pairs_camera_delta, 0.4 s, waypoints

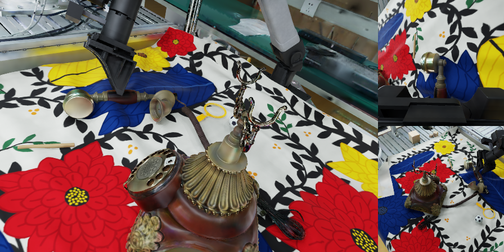R -156 -85 589, -36 93 11, -41 -27 87, 48. Camera 369, 22 -77 -60

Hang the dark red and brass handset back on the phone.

position x=-1 y=+13 z=+5 rotation rx=+0.9 ry=+0.0 rz=-0.2 grip=+1
